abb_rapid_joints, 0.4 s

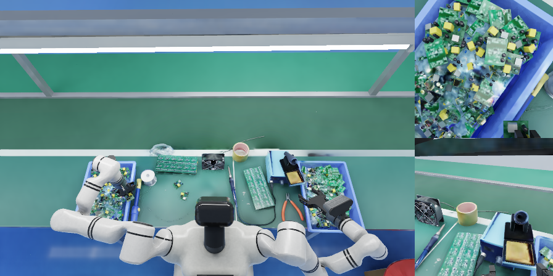R joints -18 103 -20 -100 -91 -110 118, 237 -409 199, 75 33 -57, 41 -91 1, 62. L joints -16 -59 92 101 102 100 -238, 264 394 132, 5 1 -100, 58 -81 2, 14. Camera -149 9 1279, 53 2 -85, 1 -100 -1
T_ROB_R: MoveAbsJ [-17.5,102.8,-20.5,-100.0,-91.2,-110.0,118.4], vmax, fine, tool0;
T_ROB_R: g_MoveTo 62.0;
T_ROB_L: MoveAbsJ [-16.4,-58.8,92.3,100.7,102.0,99.9,-237.8], vmax, fine, tool0;
T_ROB_L: g_MoveTo 13.7;

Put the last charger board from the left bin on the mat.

T_ROB_L: MoveAbsJ [-26.5,-65.4,99.5,104.0,105.3,102.2,-250.4], vmax, fine, tool0;
T_ROB_L: g_MoveTo 0.0;
